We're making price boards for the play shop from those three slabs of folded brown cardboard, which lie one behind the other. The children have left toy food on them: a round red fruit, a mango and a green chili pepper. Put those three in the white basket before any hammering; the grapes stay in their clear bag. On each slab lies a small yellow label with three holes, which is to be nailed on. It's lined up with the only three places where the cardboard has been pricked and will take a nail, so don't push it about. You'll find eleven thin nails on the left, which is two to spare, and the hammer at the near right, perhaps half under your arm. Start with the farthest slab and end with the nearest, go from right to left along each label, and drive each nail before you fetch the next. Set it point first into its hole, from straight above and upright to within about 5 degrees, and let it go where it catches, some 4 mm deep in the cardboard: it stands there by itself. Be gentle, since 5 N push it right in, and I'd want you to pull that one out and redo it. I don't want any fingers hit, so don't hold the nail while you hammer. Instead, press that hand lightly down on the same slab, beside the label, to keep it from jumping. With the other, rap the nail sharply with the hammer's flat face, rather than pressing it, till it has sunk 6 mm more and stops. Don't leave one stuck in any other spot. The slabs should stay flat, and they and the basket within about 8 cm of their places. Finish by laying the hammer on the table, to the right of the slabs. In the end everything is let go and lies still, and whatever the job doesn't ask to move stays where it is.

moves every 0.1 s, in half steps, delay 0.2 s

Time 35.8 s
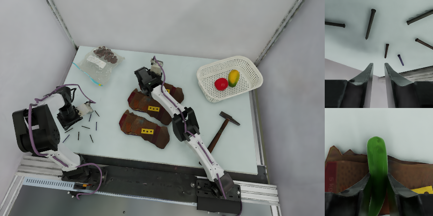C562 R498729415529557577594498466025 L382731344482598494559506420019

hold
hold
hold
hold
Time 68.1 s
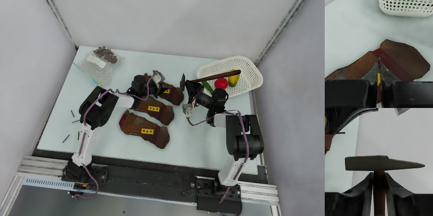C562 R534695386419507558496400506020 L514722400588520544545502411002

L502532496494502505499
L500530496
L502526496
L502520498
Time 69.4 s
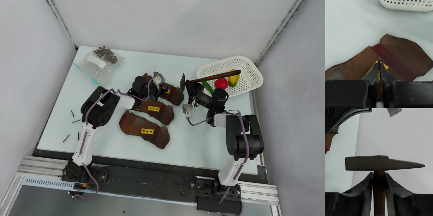C562 R534695386419507558496400506020 L514726400587522544545501411002

L500502496
hold
hold
hold
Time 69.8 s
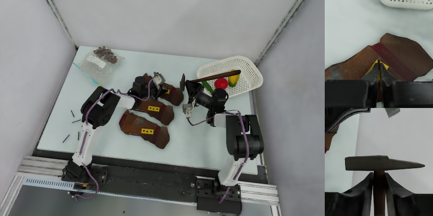C562 R534695386419507558496400506020 L514727400587523543545500410002

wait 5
L500496500502500498525
L500496500502500498525
L500496500502500498521
hold
L498498502
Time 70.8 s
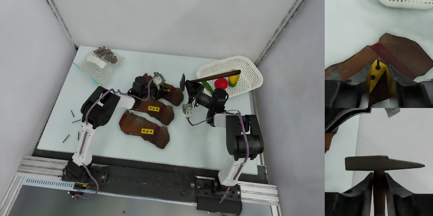C562 R534695386419507558496400506020 L514727400588523542544500410025

L498498502
L498498502
L500488504
L500478504504498498500
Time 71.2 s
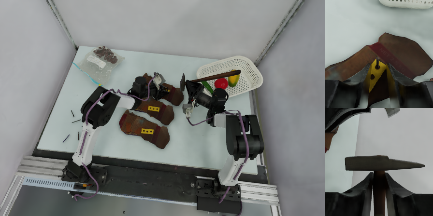C562 R534695386419507558496400506020 L514727399588523542543500410026

L499458508508500497500
L497436512512500495500
L485428530512502497500
L471420547512504499500
R483502514 L458434563510506503483
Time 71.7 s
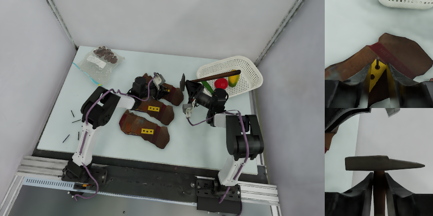C562 R534695386419507558496400506020 L514726399588523542543500410026

R465504528502500502490 L447448576509506507483
R450504541 L450476565503506510488
R439504554504502504490 L461508546497508510500
R444502560504504504490 L476540521491508511500
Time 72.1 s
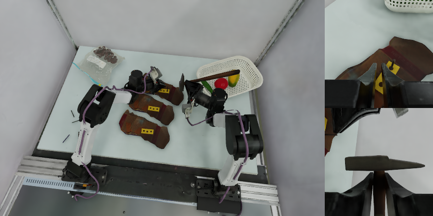C562 R532696387418507557496400506020 L509721407588522542542504409008

R450498561505508506490 L486564505487506511500
R458498561505510506490 L493566495485506510500
R462500556505510506490 L494548499489504507500
R471506547505508506490 L496524504494502503500
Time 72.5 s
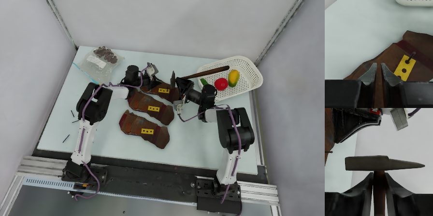C562 R522697393416505554497400504020 L504725412588526540540503409008

R480512540504508504490 L497512510
R491518531504508504490 L497512510
R498520524504508502490 L497512510
R500510520504508502490 L495512509
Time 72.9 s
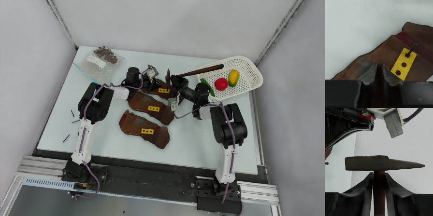C562 R516701398416504555498400504020 L504729411588528538539501408008

R500498518504506502490 L495510509
R500490518506506503490 L495512507
R500488516506506503490 L496512504
R500490516504506502490 L496510502
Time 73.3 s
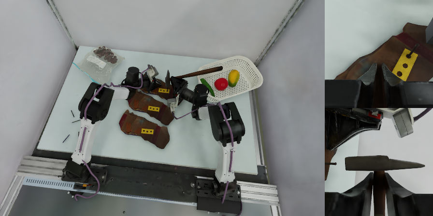C562 R516703398417504555498400505020 L504729411589527537539501408008

R500492516504506502490 L496510500496498504500
R499494514 L494510499496496504500
R501498512 L496510498
R501500506 L496510498
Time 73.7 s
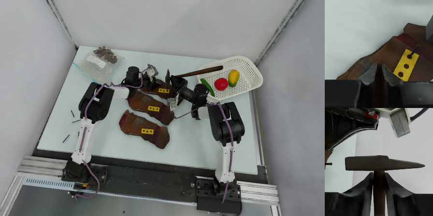C562 R516702399418503557498400502020 L504729412589527537538501407008

L496510498
L496510498
L496510498
L496510498
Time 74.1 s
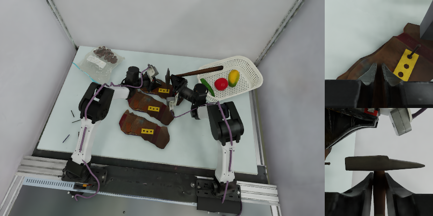C562 R516702400419502558499400502020 L504729412589527537538501407008

R500466496512498503490 L496510498
R499436492527498505490 L496510498
R501402488533498507490 L496510498
R502378484535498506490 L496510498
R501464490512498503490 L496510498
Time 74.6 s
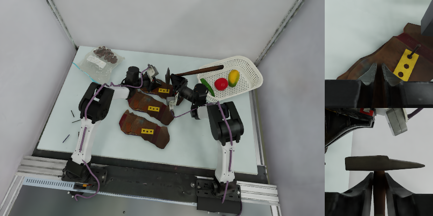C562 R516700400419499558500400498020 L504729412589527537538501407008

R498544496492498499490 L496510498
R500630496475498494490 L496510498
R499704494457498490490 L496510498
R499610494475498494490 L496510498
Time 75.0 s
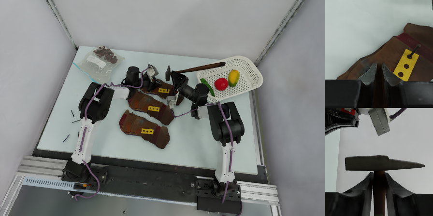C562 R516697400419494558501400491020 L504729412589527537538501407008

R499472494502498500490 L496510498
R497428492506498501490 L496510498
R497432492506498501490 L496510498
R497444492506498501490 L496510498
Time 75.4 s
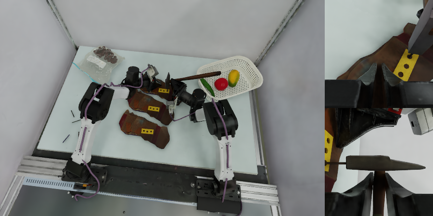C562 R517711401419500559499400500020 L504729412589527537538501407008

R499468492 L496510498
R499478492 L496510498
R499480492 L496510498
R499480492 L496510498
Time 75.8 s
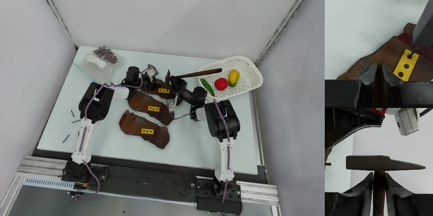C562 R516706401419498559500400497020 L504729412589527537538501407008

R501482492 L496510498
R499492492 L496510498
R499506494 L496510498
R502518496 L496510498
